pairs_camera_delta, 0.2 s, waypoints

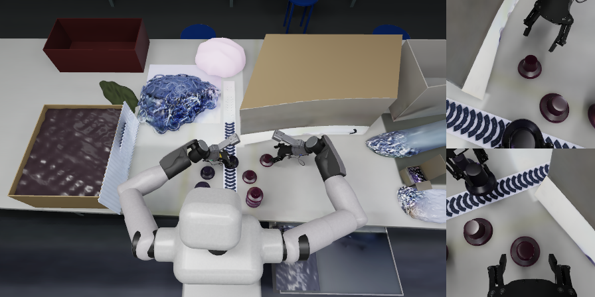R 260 24 1353, -54 15 83, 41 -81 41, 70. L 42 56 1358, 57 18 80, 35 83 -44, 42. Camera 1326, -1 -46 -89

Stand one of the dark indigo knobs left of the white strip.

R: position x=+0 y=+0 z=+0 grip=+1 | L: position x=-30 y=-14 z=+14 rotation rx=+0.5 ry=-0.7 rz=-1.2 grip=-16
